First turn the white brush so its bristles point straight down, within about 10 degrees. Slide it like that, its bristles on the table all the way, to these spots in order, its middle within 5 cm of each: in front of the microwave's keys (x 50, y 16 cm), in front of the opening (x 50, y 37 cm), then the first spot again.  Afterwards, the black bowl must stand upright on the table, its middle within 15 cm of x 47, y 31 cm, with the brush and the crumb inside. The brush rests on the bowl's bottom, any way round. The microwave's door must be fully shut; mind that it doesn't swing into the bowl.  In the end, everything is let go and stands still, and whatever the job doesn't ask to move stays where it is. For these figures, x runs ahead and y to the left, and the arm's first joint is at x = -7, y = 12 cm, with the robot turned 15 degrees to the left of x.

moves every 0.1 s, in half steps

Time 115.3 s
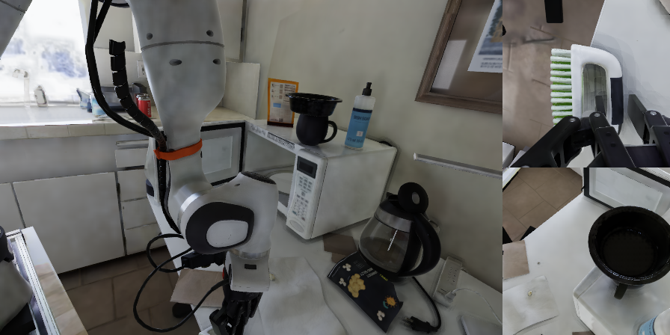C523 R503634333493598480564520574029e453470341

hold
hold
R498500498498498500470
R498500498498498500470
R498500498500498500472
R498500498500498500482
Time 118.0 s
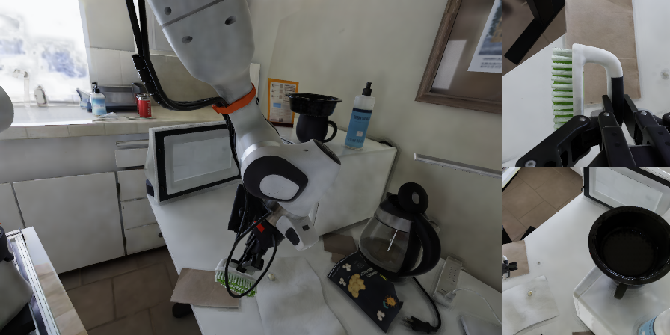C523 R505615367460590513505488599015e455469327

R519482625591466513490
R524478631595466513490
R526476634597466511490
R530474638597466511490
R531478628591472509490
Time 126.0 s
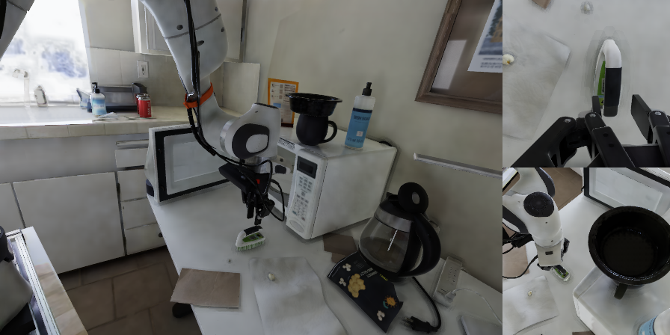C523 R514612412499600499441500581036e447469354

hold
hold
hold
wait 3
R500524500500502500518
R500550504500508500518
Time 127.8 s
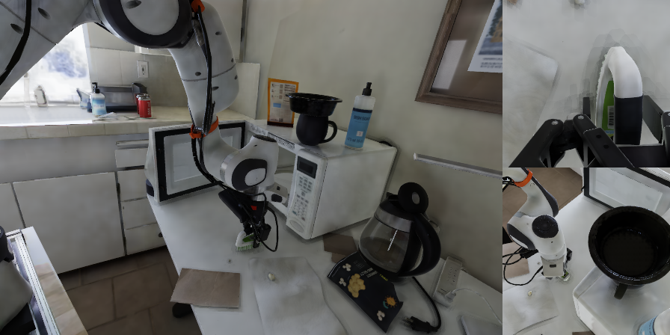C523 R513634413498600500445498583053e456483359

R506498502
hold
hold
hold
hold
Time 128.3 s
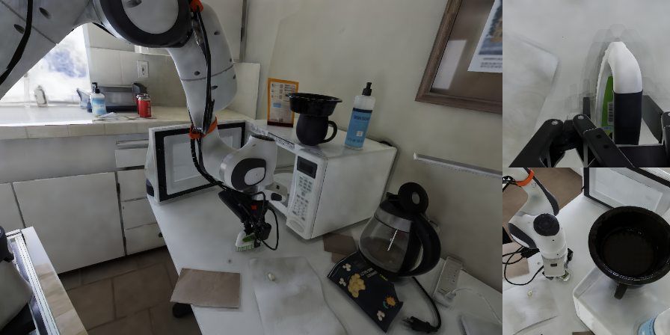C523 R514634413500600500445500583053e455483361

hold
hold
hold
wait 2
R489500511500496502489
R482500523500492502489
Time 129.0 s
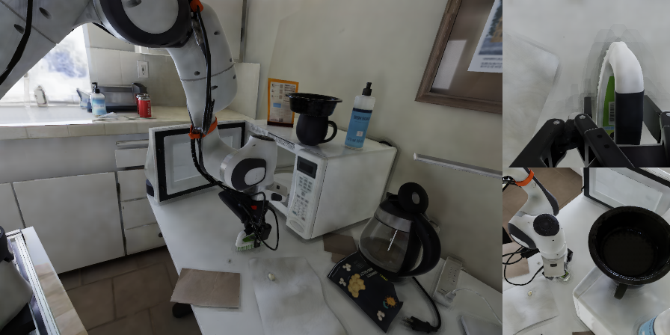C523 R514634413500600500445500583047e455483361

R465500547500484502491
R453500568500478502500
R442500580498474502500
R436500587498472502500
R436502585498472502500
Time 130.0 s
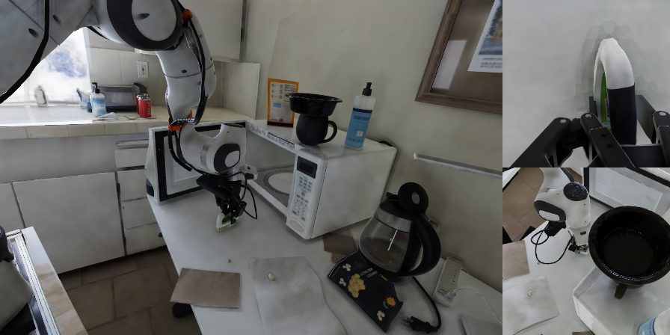C523 R491633441501600501424500565042e446484373

R431508569496478502500
R433508565496480502500
R445508550496486502500
R459506539496488502500
R491506513496496502500
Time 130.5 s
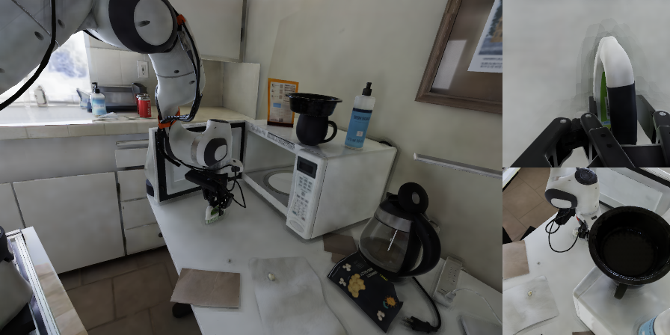C523 R480633452501600501417500556042e442485377

R515506491496502502500
R544506467496510502500
R562506447496514502500
R575506432496518504500
R577504426498520504500
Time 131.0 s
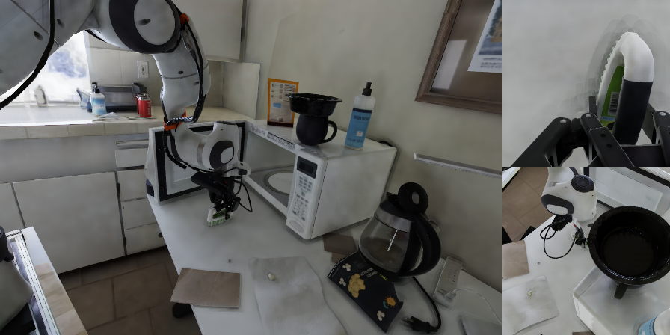C523 R489633445501600500421501561042e445485375

R573504423498520504500
R566502421498520506500
R558502420500520506500
R554500418500518506500
R552500412500518506500
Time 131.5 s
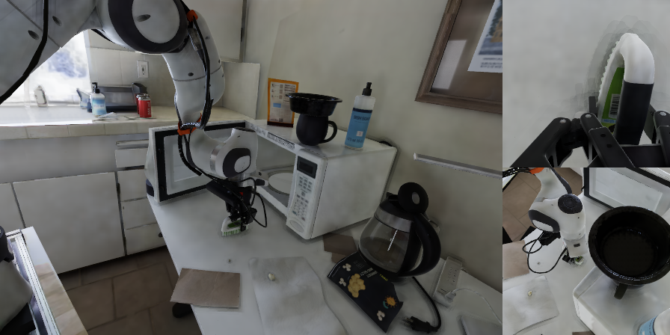C523 R503634430501600499431502572042e451485369

R552498410500518504500
R546496412502516504500
R542494417502514504500
R527490432502512504500
R518490447502508504500
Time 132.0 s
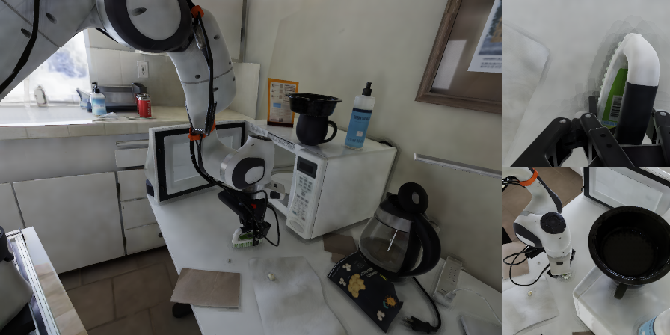C523 R514635415500600498440502580042e455485363

R504488468
R493488484
R487490493
R488490495
R488490495
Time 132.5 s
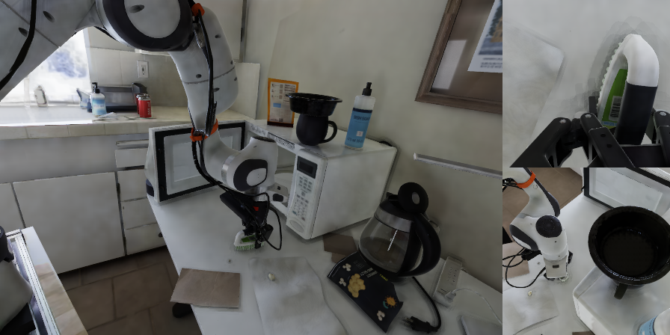C523 R515635413500600498441502581042e455484362

R488490495
R490490495
R494492496
R496494498
hold
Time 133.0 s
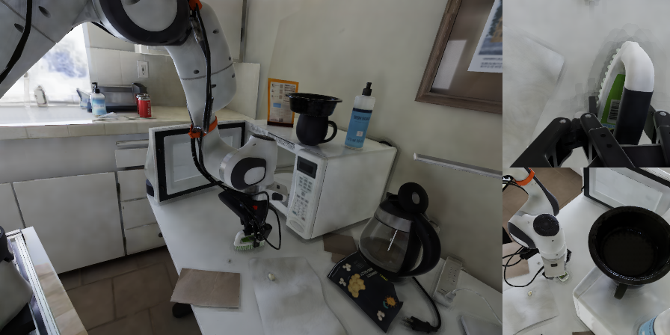C523 R514634412499600499440501580042e454483361

hold
hold
hold
hold
hold
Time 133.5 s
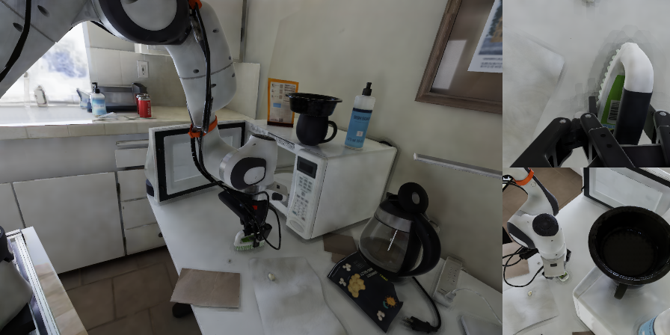C523 R514633412499600499440500580042e454482361

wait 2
R502504502
R502504500
R502480500500500500505
R502456500500500500505
R500410502
R496370500
R471342514498500500500
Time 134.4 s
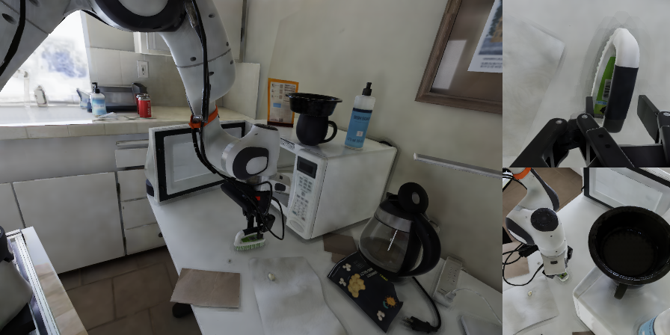C523 R516623415500600501441499580048e451477359

R448330528496498498500
R412336557494498496500
R388348580491498493500
R371358598491500491500
R367364602491502489500
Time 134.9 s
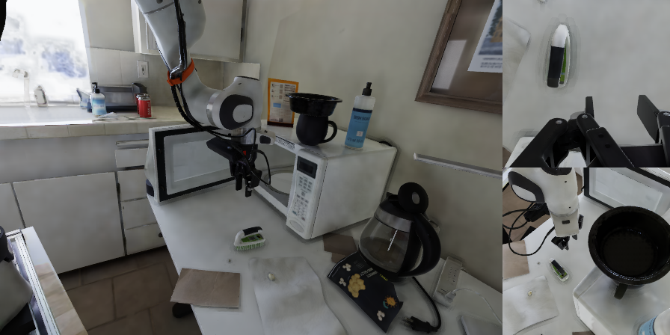C523 R501595431504600501437501578048e435462357

R375366599489502487500
R386366592489502485500
R395366594491502485500
R401366599491502485500
R403366605491504483500
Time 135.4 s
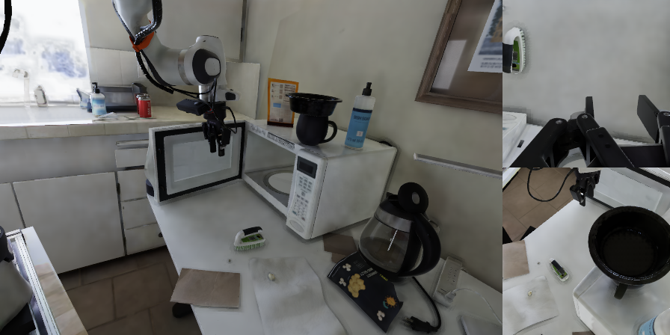C523 R477571452510599499435507576048e420454357

R406366609491504483500
R404376617491504483500
R405386623491504483500
R405412631493504482500
R408440639493504482500
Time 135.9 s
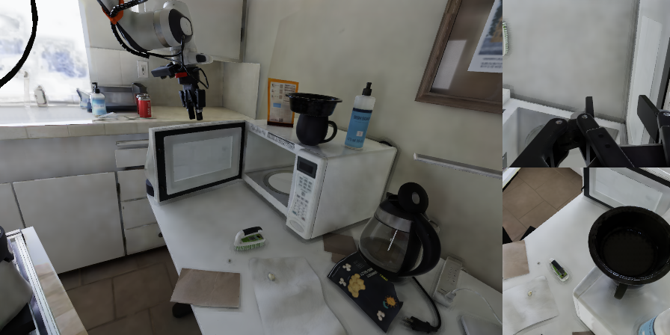C523 R454548474519598498434515573048e412454363

R408472645493506482500
R411496651493506482500
R418518646493506484500
R426530640493506484500
R457562603495508486500
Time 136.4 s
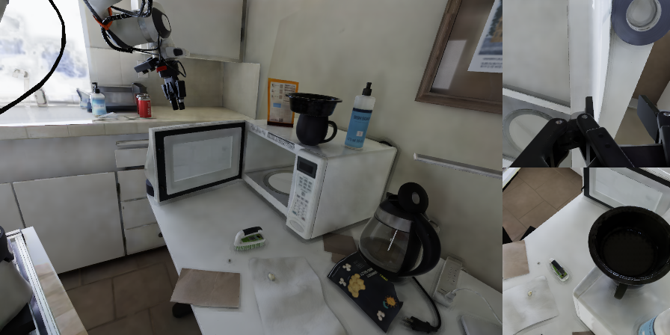C523 R434548497525597496433521571048e409466379

R483586571497510488500
R511602537497510490500
R525602518497510490500
R529580514501508492500
R523558510503508492500
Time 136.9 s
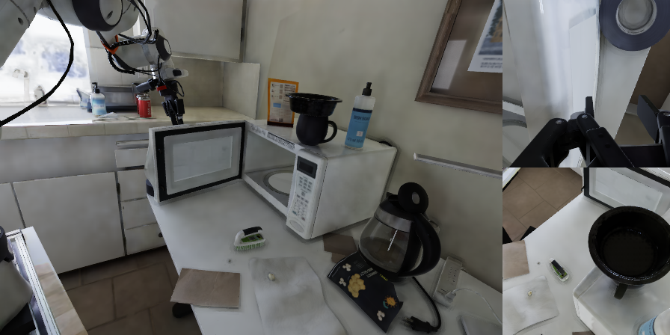C523 R432565502526596493434523571048e409476388

R517532509503506490500
R514512505501506490500
R512502503501506490500
R512500503501506490500
R512500503501506490500
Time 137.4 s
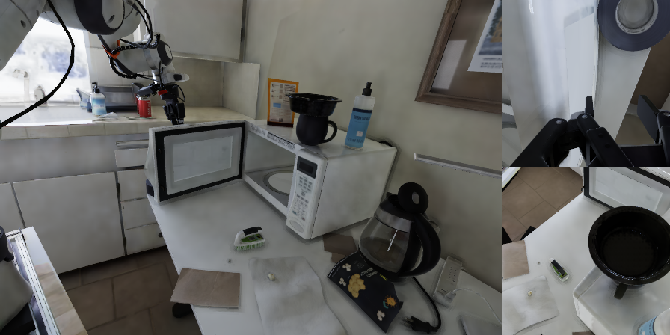C523 R433568502526596493434523572048e409477389

R512500503501506490500
R508500503501506492500
R504502502502504496500
hold
hold
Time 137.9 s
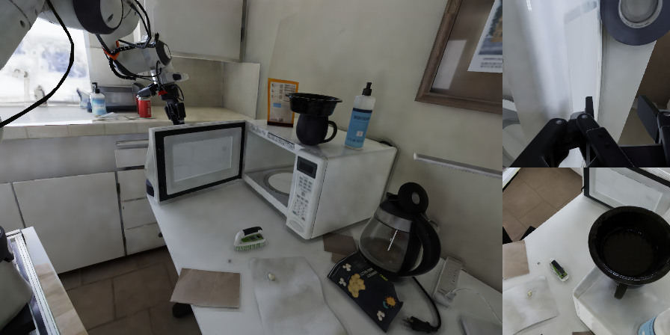C523 R434568502529595493437525573048e408477389

hold
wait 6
R511500485
R524500472
R540500441500498496500
R554496414499498492500
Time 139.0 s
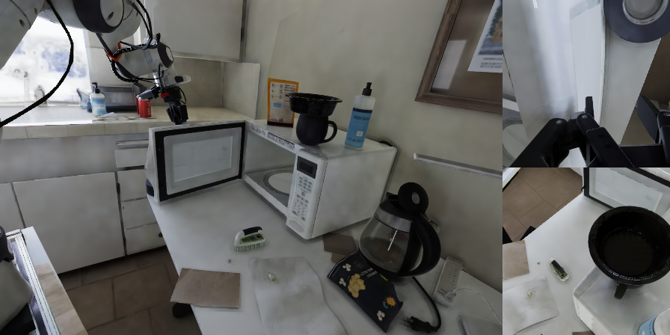C523 R438570501530595494437525574048e409475388

R565492379499498486500
R572490354499498482500
R582492336498500478500
R584494327500500478500
R588496329503500480500
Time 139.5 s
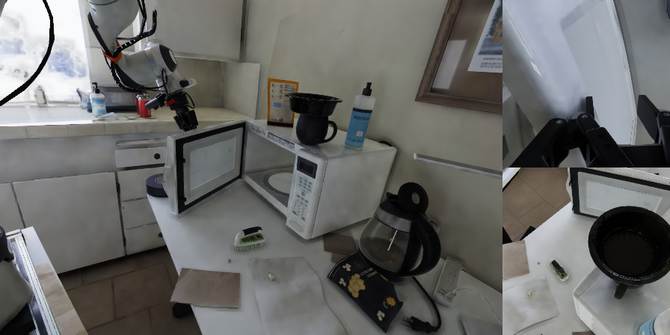C523 R453571481542591494440532573047e411463376

R588498335503498482500
R595498347503498484500
R600498358505498484500
R607498376505498484500
R612498390505498484500
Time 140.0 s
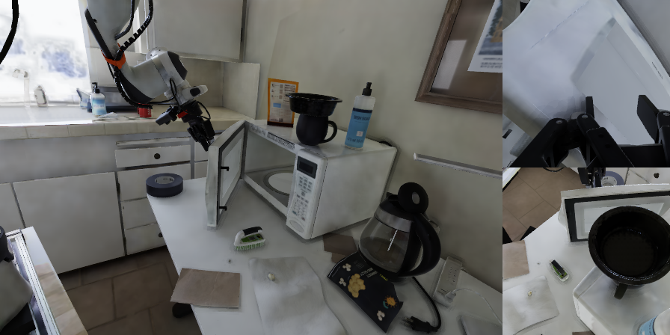C523 R475573458553585496444538573047e412455364

R616498409505498486500
R619498425507498485500
R618496445507498487500
R619496459507498487500
R615496478507498487500
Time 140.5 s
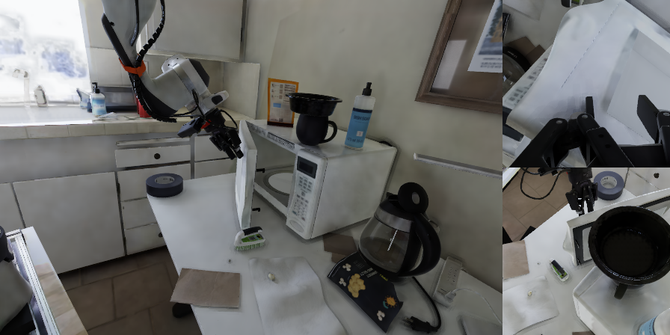C523 R499573445560580500447541574047e417454360

R610500494505498488500
R605502512505498488500
R602504525505498490500
R593504531503498492500
R583502532504498494500
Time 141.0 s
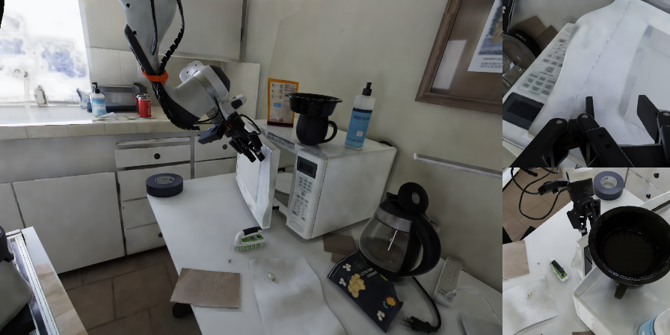C523 R516573444565576502449541575047e422458363

R573502533502498494500
R567500533
R556500530
R550498528
R544498525
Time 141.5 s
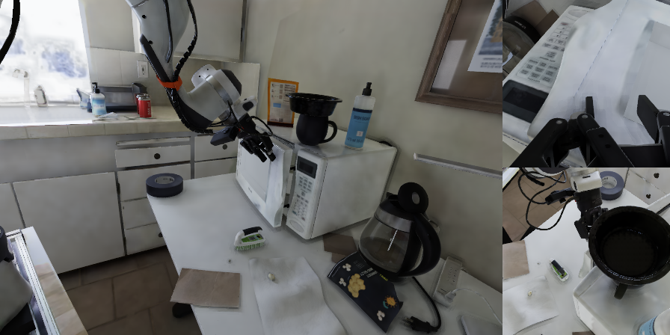C523 R525574448567574503450542576047e426462366

R542498523
R538500523
R538502521
R536502523
R536502523
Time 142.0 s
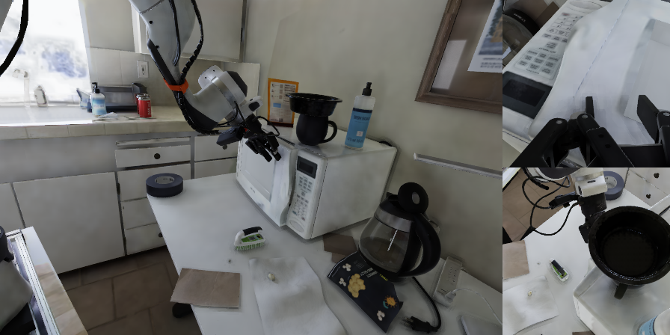C523 R529574450567574503451542576047e429464368

R540500525
R546498527
R550496528
R554496530
R548496529
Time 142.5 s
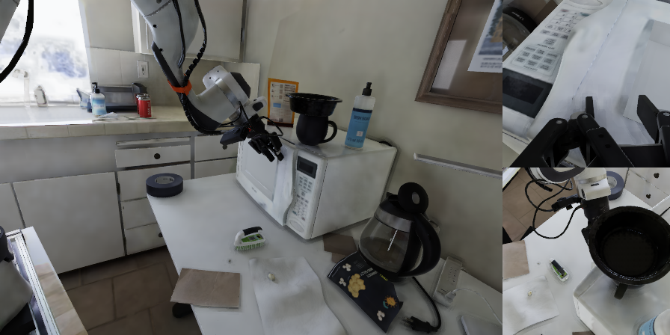C523 R532574451566575502450541576047e430466369

R542496525
R536496521
R530496520
R525496518
R523496516
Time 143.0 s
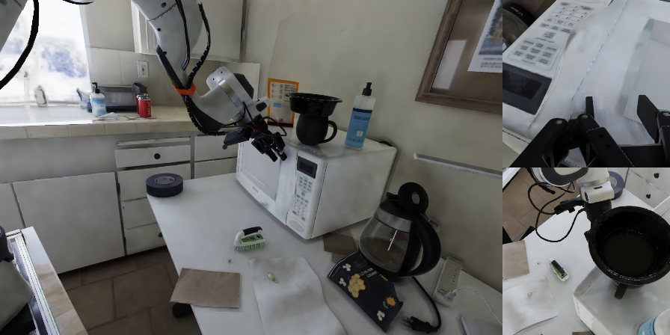C523 R534574452566575503450542576047e431467370

R521496515
R521496515
R521494515
R521494515
R521494515
R521494515
R521494515
R521494515
R521494515
R521494515
R504490504
R485484493
R461466483498494500500
R436448471498492500500
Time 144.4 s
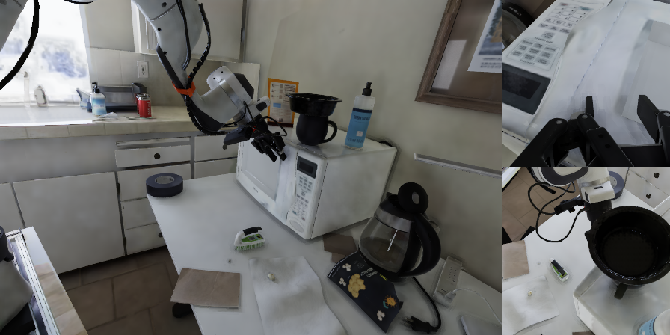C523 R534573453566575503449541575048e431466369

R422404476493482509500
R414370480487472517500
R415340486484466523500
R421326486482464525500
R423326486478462528500
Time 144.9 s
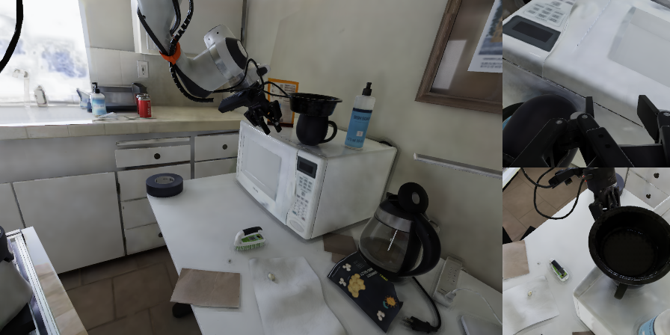C523 R525548457557581511432539563048e425457359

R423334490478460528500
R438342497476458528500
R452348503476458528500
R494378502478458528500
R532406504480460528500
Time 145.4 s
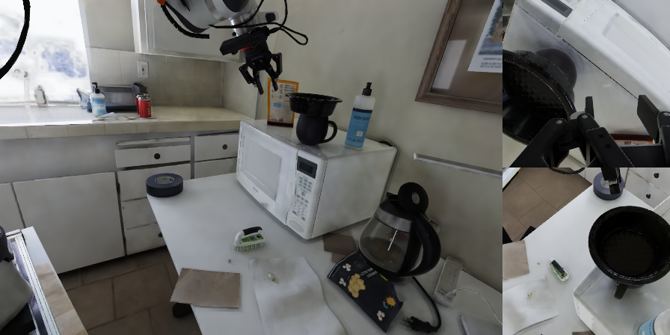C523 R519517458541590514414533538048e420452353

R564446501482466525500
R583476506484472523500
R571500513487478519500
R553508518491484515500
R525508518495490512500
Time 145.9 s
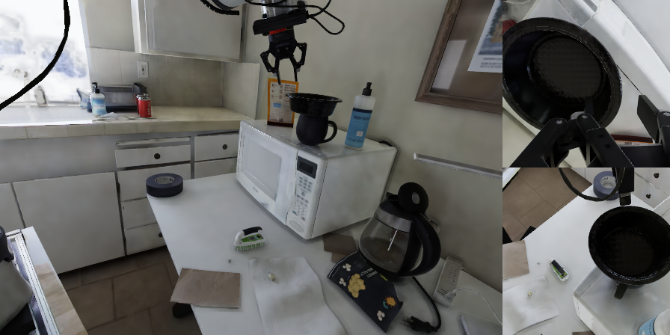C523 R533511457530595512406527522048e431460359

R503504514497494508500
R489500509499498508500
R482498503498498506500
R482498499498500506500
R482500497496500506500
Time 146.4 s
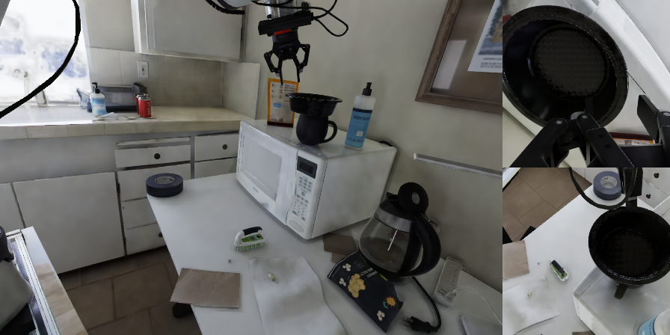C523 R534511458528595512405525520048e434463361

R486502497
R490504499
R496504500
hold
hold
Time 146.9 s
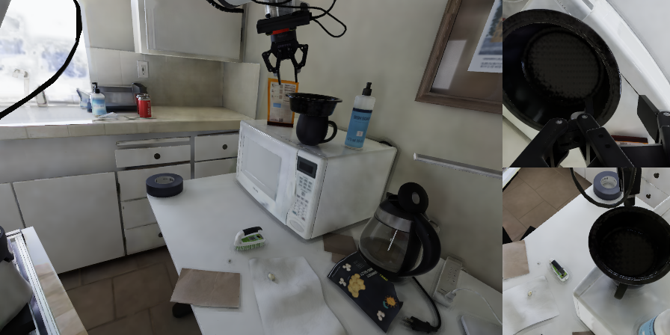C523 R532511458526596511405524520048e434463361

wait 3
R498516500
R496534500
R498546502
R500554502
R504552504
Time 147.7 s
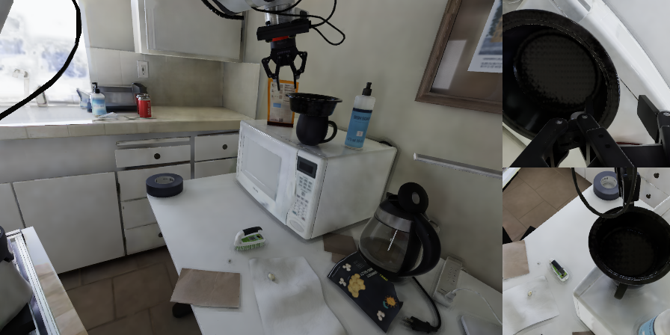C523 R532517459525596510405523519048e435464362

R506548504
R508542501
R510538499
R508526497
R506516496
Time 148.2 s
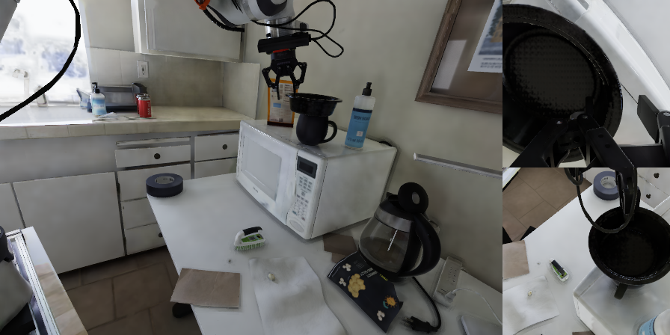C523 R533523460525596510404522519048e436465363

R504508496
R504504496
R500504494
R497502490
R495498490
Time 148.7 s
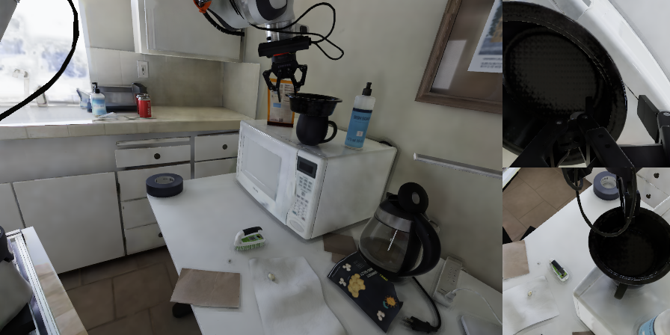C523 R534525460526596512405523520048e436465362

R495494490
R496494494
R498496496
hold
hold
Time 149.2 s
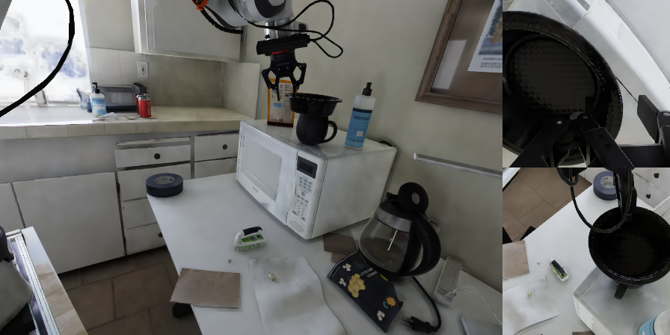C523 R533524459526596511405524520048e435463361

R504502502
R504502504
R504500504
R502502504
R502502504500500500460
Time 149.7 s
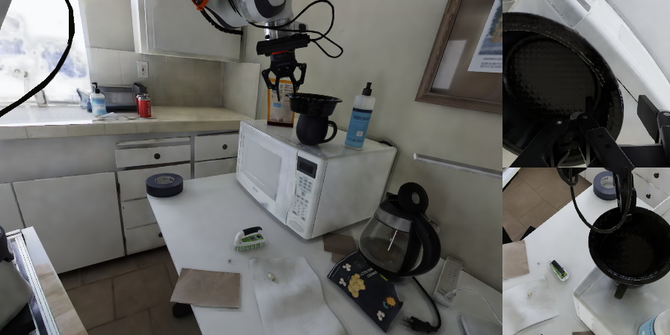C523 R534524459526596511405524520046e435463361

R502502504500500500460
R502502504500500500460
R502502504500500500464
R502502504500500500474
R502502504500500500483
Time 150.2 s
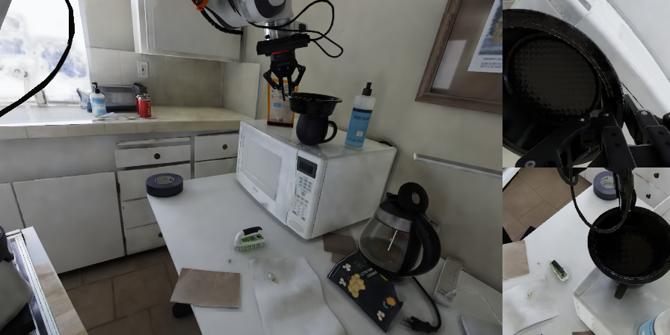C523 R534524459527596511405524520016e435463361

R500502504500500500484
R500502504500500500484
R500502504
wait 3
R500482504
R500462502
R478450496500502502490
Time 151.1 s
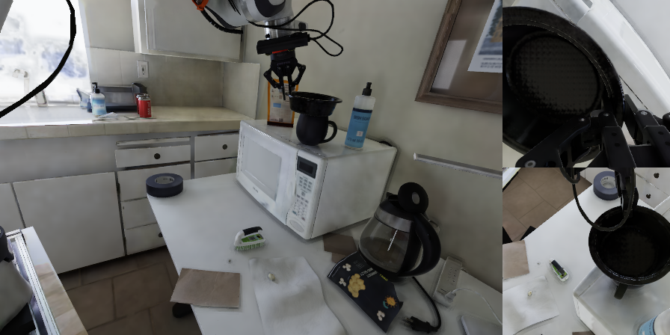C523 R534522460527595511405525520015e434463361

R453444487500506502490
R402454475500512502490
R357464460498518502490
R322480445496522502490
R306490430496524500490
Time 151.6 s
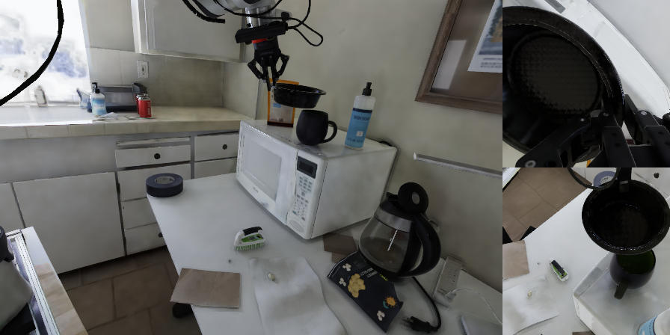C523 R517517461527596510407523530015e426457358

R316532427496528498490
R331570430498532498490
R370626443498536498490
R403666457500536498490
R430688469500536498490
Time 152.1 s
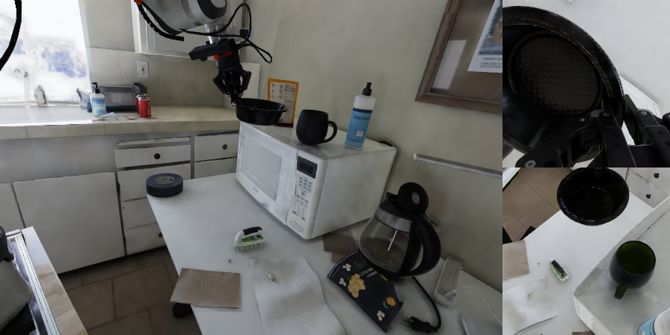C523 R492535456528596502416523549015e415450352

R444696478500534498490
R449694488500534498490
R452690495500534498490
R454688501500536498490
R456686503502536498490
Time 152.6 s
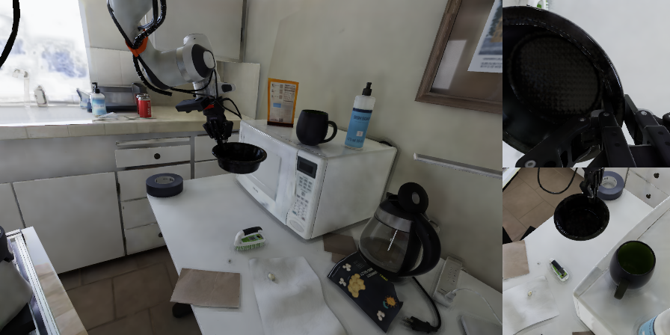C523 R483574455528596495430524567015e419456362

R460676503502532498490
R464666503502530498490
R468650498500524498490
R472638500500518498490
R476626502502514498490
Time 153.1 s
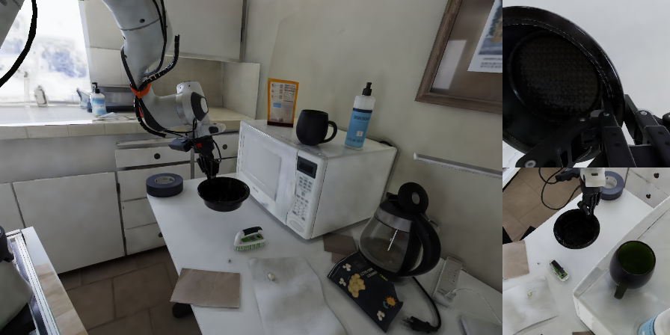C523 R475606454527596490442524578015e424468376

R480618503502512498490
R486594503502510498490
R492572505500506498490
R501548508
R505534508
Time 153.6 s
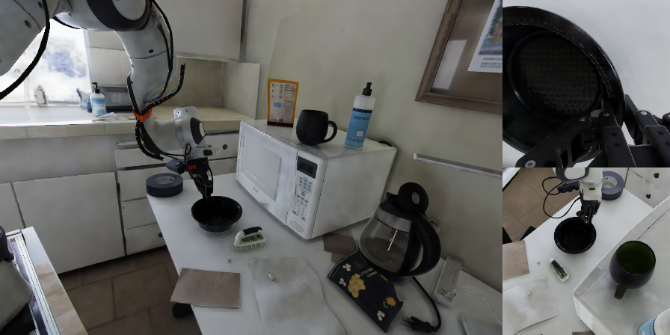C523 R471625454526596488446524581015e426478384

R507526508
R506524506
R504514506
R502510504
R502508502
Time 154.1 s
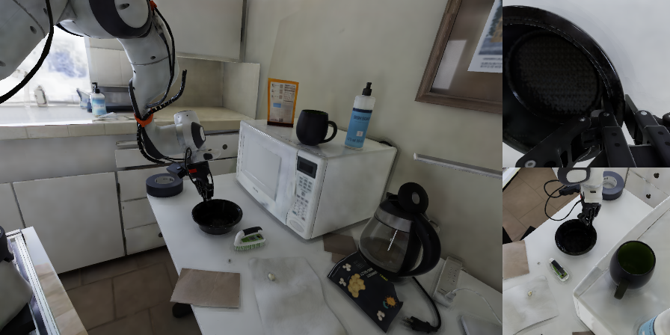C523 R472628455527596488447525581015e426481386

R502506502
R502506502
R502506502
R500506502
R500504502
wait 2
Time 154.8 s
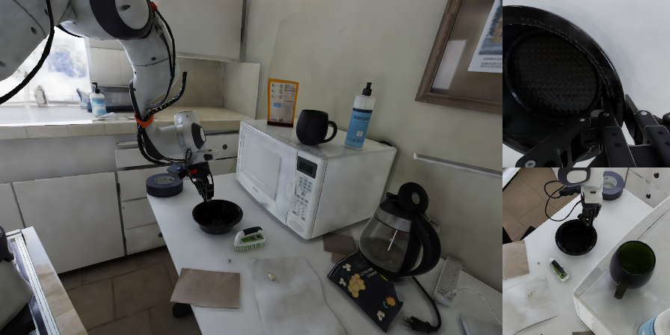C523 R472628455527596489447525581015e426482386

hold
R500502500502500500515
R498502500502500500514
R498502498500500500514
R498498494498502500508
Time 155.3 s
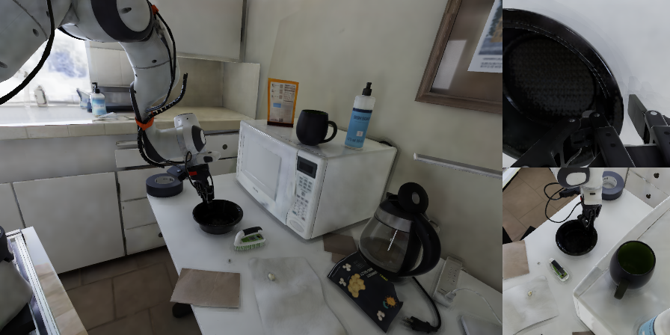C523 R472630455527596490446523581030e426482387

R502488496
R504482500
R502482500
R502484496
R499488492
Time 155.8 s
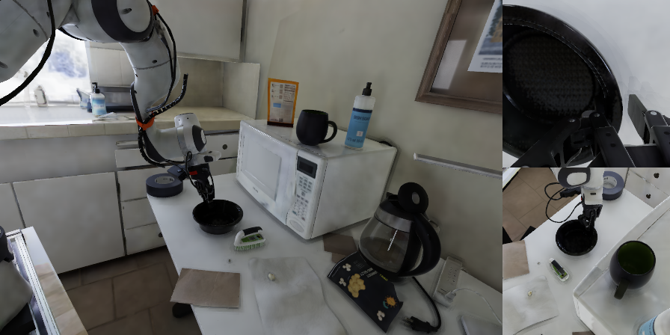C523 R472630456527596490447523581030e426482387

R497490490
R495494492
R488476495
R480458499
R474432498
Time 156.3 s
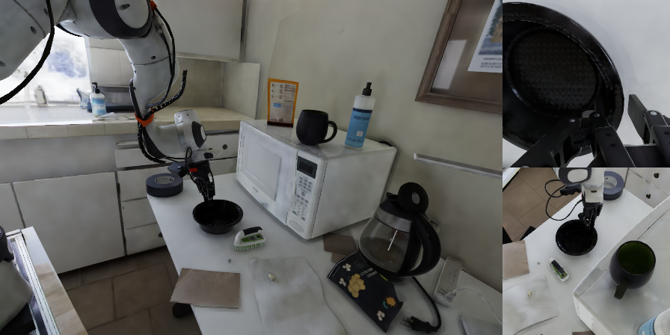C523 R473626456528595489447525581030e426480385

R470414496
R483422463502502506500
R499440432503502512500
R524468386505504518500
R544488356508504522500
